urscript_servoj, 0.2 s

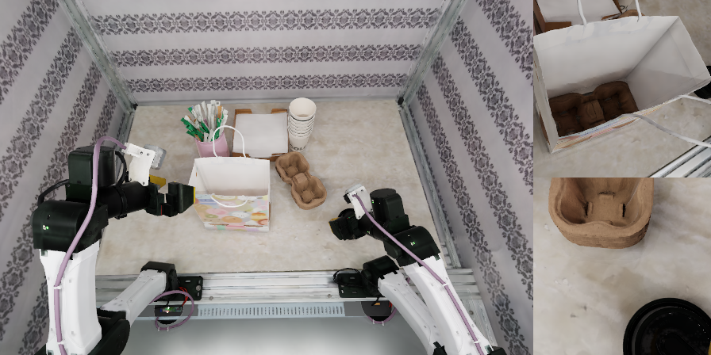R joints 19 29 36 -55 -8 -7, 167 -224 153, 58 34 -74, 49 -87 -2, 85. L joints -8 54 95 -87 28 -1, 149 203 372, 54 -54 -64, -43 -84 34, 93. Camera -161 0 948, 50 1 -87, -1 -100 -1
servoj([0.3331, 0.5110, 0.6279, -0.9622, -0.1415, -0.1245]) # right
rq_move(22) # right
servoj([-0.1474, 0.9376, 1.6547, -1.5194, 0.4920, -0.0137]) # left
rq_move(0) # left

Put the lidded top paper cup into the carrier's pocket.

servoj([0.1916, 0.4213, 0.5299, -0.9008, -0.2175, -0.2080]) # right
rq_move(20) # right
